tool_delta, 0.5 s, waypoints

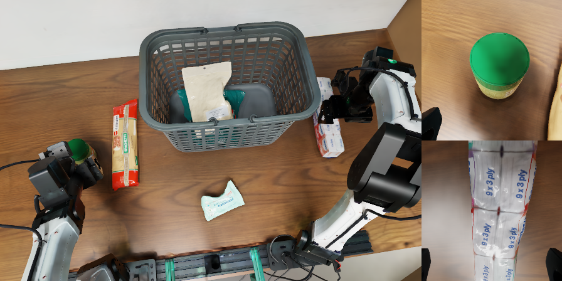R 367 708 372, -1 99 10, 100 1 5, 90. L -379 722 234, -31 66 68, 91 0 41, 97. Camera 830, 0 92 40, 100 0 0

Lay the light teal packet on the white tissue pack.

R353434495511499434501 L500500500500500500501
